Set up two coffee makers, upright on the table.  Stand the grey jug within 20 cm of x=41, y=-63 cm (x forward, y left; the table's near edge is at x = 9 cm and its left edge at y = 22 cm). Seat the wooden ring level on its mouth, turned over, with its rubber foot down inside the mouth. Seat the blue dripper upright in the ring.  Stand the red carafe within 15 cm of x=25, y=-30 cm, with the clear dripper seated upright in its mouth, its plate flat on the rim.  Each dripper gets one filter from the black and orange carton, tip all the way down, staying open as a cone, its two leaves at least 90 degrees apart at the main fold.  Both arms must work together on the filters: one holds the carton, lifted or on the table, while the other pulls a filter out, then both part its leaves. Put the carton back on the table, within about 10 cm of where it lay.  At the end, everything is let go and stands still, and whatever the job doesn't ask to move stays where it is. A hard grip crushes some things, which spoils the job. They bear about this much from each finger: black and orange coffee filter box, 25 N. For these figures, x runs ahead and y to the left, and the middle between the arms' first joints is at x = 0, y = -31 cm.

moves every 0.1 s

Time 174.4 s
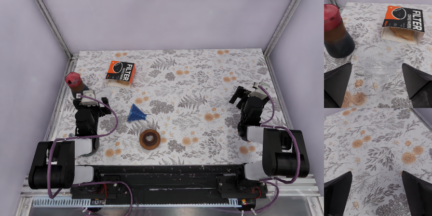C560 R596710393529522593593516467087 L423707386492512599600501508087

L512488492502505502500
L524475484505509503500
L543461472505516506493
L556454465505522508493
L565472458492526510490
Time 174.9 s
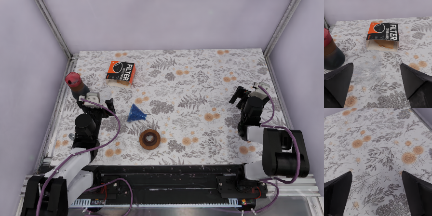C560 R596710393529522593593516467087 L436692378509500600600504491080

L567494455479527513495
L570512455467528516492
L568523451461528519495
L559541451457525522494
L551549452457523524500
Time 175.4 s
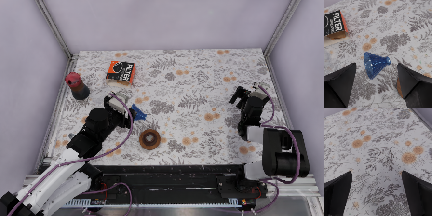C560 R596710393529522593593516467087 L467689362546534582585509449070

L541558456457519525500
L536560459458517525500
L531556464463515523500
L530546467467513519500
L520525478479509511500
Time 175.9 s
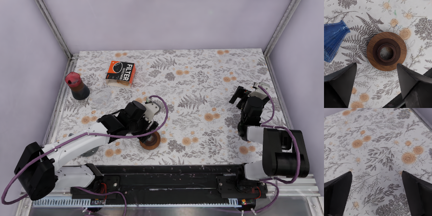C560 R596710393529522593593516467087 L481714350539582542569503428069

L511507487488504505500
L504494494496501500500
L505489498
L506489499
L506489500
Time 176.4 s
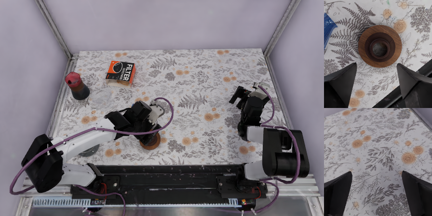C560 R596710393529522593593516467087 L482716347537586535568501427069

L506490500
L504494500
L501498499
hold
hold
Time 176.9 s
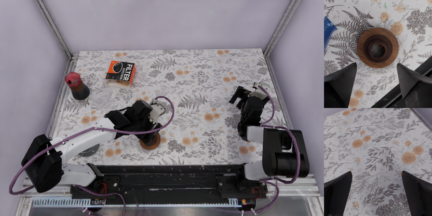C560 R596710393529522593593516467087 L483714347538586535568500427069

hold
hold
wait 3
L503512503
L506521504
L507526505
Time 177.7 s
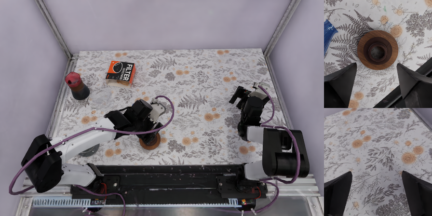C560 R596710393529522593593516467087 L484714348539584536568500427069

L505533503
L503532503
L503527503
L503523503
L501521502
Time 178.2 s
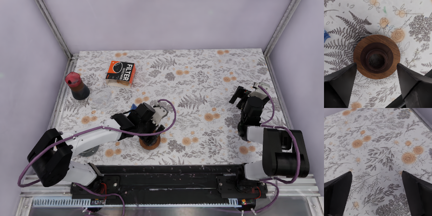C560 R596710393529522593593516467087 L486722349539585536567500426069

L500521501
L498521500
L497522499
L497522499
L497519499
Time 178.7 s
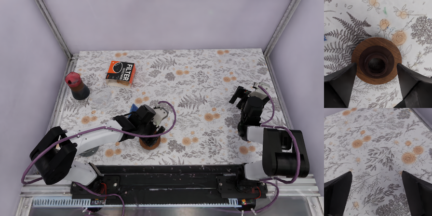C560 R596710393529522593593516467087 L486725350540584536567500426069

L497515499
L497513499
L496512498
L496513498
L496513497
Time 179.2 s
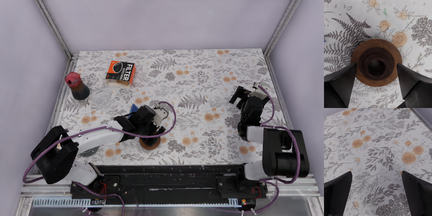C560 R596710393529522593593516467087 L486726350540584536567500426069

L496512497
L497507499
hold
hold
hold
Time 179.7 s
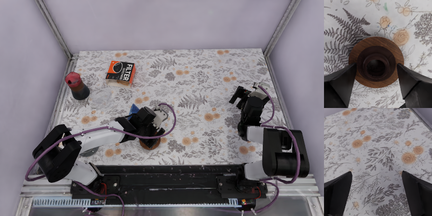C560 R596710393529522593593516467087 L486729349539585535568499426069

hold
hold
L499500500500501500460
L499500500500501500460
L499500500500501500460
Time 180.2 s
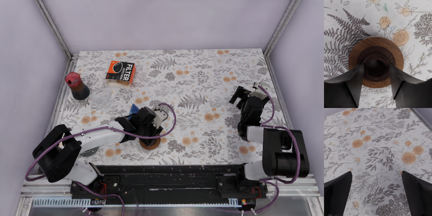C560 R596710393529522593593516467087 L486729349539585535568499426043

L499500500500500500460
L499482500500500500460
L499465499500500500460
L499448499
L502433502
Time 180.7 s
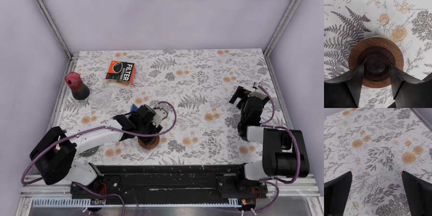C560 R596710393529522593593516467087 L485722349538586534568499426043

L502446502
L498468499
L494488495
L495493496
L499491499
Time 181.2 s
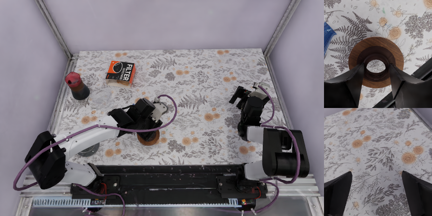C560 R596710393529522593593516467087 L485714349538586534568499426043

L501490501
L503489502
L504489503502501498490
L503491502
L502495501
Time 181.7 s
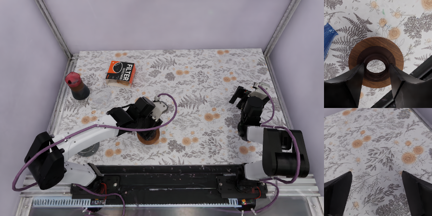C560 R596710393529522593593516467087 L485711349539585535568499426043

hold
hold
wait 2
R478492498500490506500 L501489510495497488490
R456484496501480513500 L502477519491495476490
R433473494501469520492 L503466527487493465490
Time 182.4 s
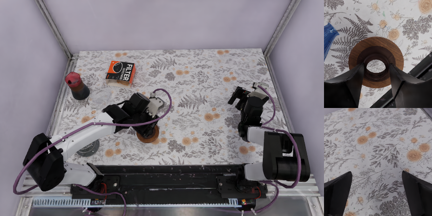C560 R591708392520524595594521474086 L483709352546583532570488430044

R416465493502462524492 L508458529487493459490
R407467493501458527490 L517454525487496455490
R404467493499456528495 L520453523486497454490
R404466491499456529492 L521452523485497453490
R405461489500456529495 L520452524485497452490
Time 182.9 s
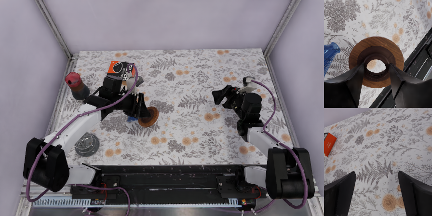C560 R563698389473521594587547515075 L483697363573561531565450443044

R405459488501456529492 L518452525484498452490
R406456488502456529495 L516453524484498452490
R408450488504456530491 L513457521482498452490
R410444488506457531494 L510459520482498453490
R416442487508459530492 L507455522483497453490
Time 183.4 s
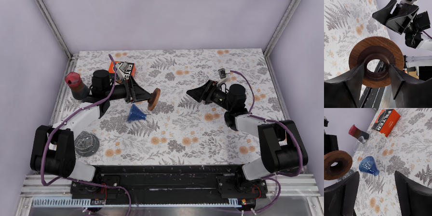C560 R526690386422506563544576548062 L487682376593517533529412463044

R421442485508461529500 L505449524484496452490
R448451486509473521500 L502458516489497462490
R473460489508484514500 L500469508492499472490
R492469491508493508500 L497479501495499481490
R497476496507496505500 L496486498498499489490
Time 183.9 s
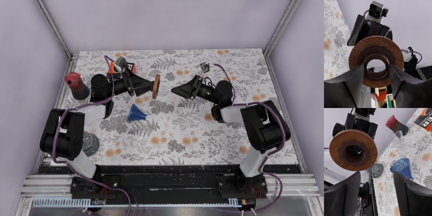C560 R510681382409488539514580558059 L489672381594491534500404474044

R499481499506498504500 L496495498499498494490
R499483500505499503500 L496503500497498497490
R499487501504500502500 L497507501496498498490
R499492501 L497507502496498499490
R500496501 L498506503498498499490
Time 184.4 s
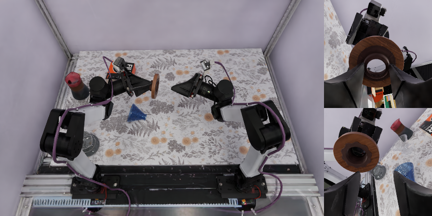C560 R510677382409483537511578562059 L488670380593486534495404474044

R500498500 L499505503
L500503503
L500501501
hold
hold
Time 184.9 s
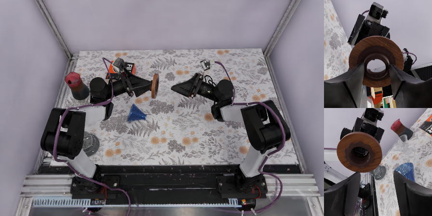C560 R510677382409483537511578562059 L488671381592486535495403475044

hold
R486497502
R475496503
R474497504
R474502506
R479509510498502498500
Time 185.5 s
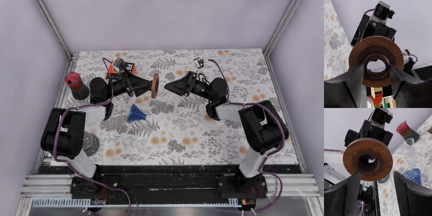C560 R502672381408480535508576564059 L488671381592486535495403475043

R480512511497502498500
R483515510496502498500
R485518510496502497500
R487519510496502497500
R487517510497502497500
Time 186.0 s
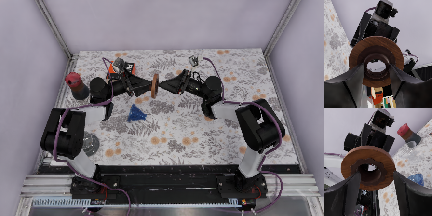C560 R497671382408480535508576564059 L488671381592486535495403475043

R487517509497502497500
R487518508496502497500
R486517508496501497500
R487517506497501497500
R489518505497500497500 L502500498
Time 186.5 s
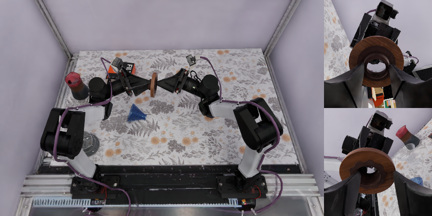C560 R495671384409480537509576564059 L487671382591486538496403474043

R491518503497500497500 L503500497
R491518502497499497500 L503500496
R491518502497499497500 L503500496
R491518502497499497500 L503500496
R492517501497499498500 L503499496
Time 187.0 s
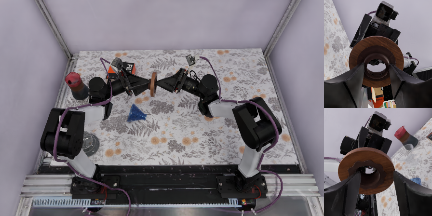C560 R494672385409481538510576564058 L486671383591486539496403475043

R493514499497499498500 L503498494
R493511497498498498500 L504497494501503500490
R493510497498498498500 L504497494501503500490
R494510497498498498500 L503497495501503500490
R502503501 L496496503
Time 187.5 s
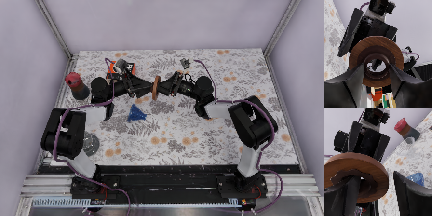C560 R490677383408485535510578561058 L489672380594487533495403476043

R508496505 L493496507501496499490
R508494504 L494496507501496499490
R506494503 L495496507501496499490
R505494502 L496497507501496499490
R502494499 L497498506500497499490
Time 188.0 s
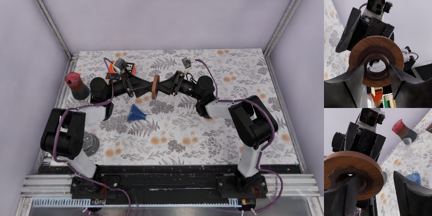C560 R492677385408485537511578561058 L488671380593487534495403475043

R501494498 L498499504
R500494497 L499499503
R500494497 L500500502
R500495497
R500495498
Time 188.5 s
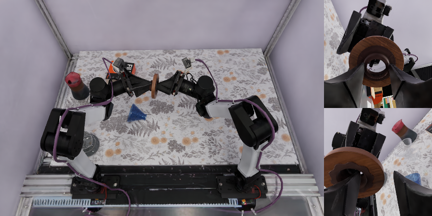C560 R492677385408485537511578561058 L488671381592486536495403475043

R500495498501500501460
R500497499501500501460
R500498499500500501460
R501499500499500501470
R501499500499500501470
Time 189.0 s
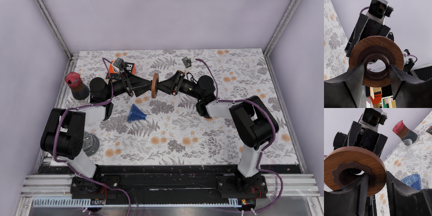C560 R492676384408484536511577563032 L488671381592486536495403476044

R500499500499500501470
hold
L500501500501500501524
L500501500501500501524
L500501500501500501523
hold
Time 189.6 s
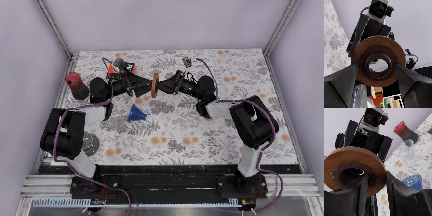C560 R492675384408483536510578562032 L488671381592486536495403475066

R517503498 L483502502
R534504495499501498490 L466502503499499502500
R558507490496504490490 L448509493493491511500
R573508487493507482490 L441515479486484519500
R579510482489509473490 L444523460479479527493
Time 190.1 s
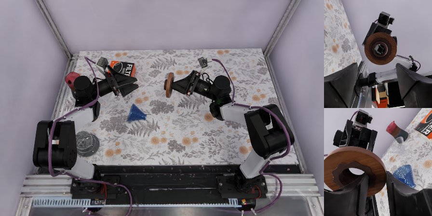C560 R507675384410488542517579559032 L474669383588492546504403475066

R579521480485510467490 L447536454474476531493
R579541479478510462490 L445560456464472534491
R581557480471511460490 L437573455456466536495
R588560479468512458490 L427569448456461540493
R597554472468513457490 L422561438458459543495
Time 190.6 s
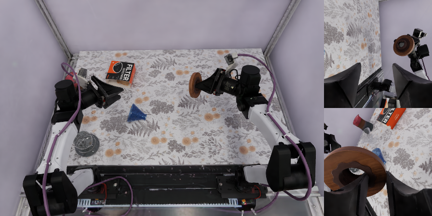C560 R538675382423524559555571543032 L456673371566527570539408499054

R606545465470513455490 L421559430458459545493
R609541459470513454490 L422562427457460544500
R608540455469512455490 L425563428456461541493
R603542452467511457490 L429561434458464537500
R594544453466510461490 L431554439461464535493
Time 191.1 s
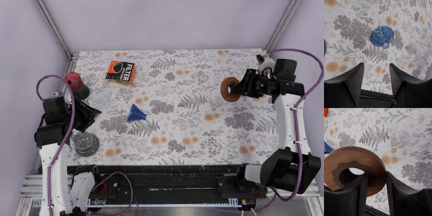C560 R578680377463566565591541509032 L431686351506571570564443552044

R587544456466509464490 L431544441465465535500
R582537460469509467490 L432536443469465535494
R582528465473509468490 L431531444471464535500
R557520473479505477490 L449523456478472526500
R531514481484500487490 L468520468483481517500
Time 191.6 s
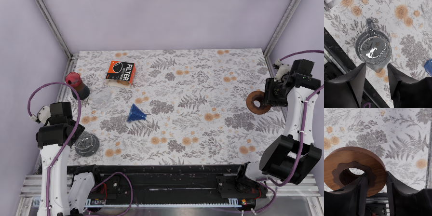C560 R607690368503588548599504487032 L411695336457581541553485584038

R510510487488497494490 L484514479489489509500
R501508491491496499490 L492512485492493504500
R499507492492496500490 L495513486492495502500
R497507493493496502490 L497513487492496501500
R496507494493497502490 L498512489493497501500
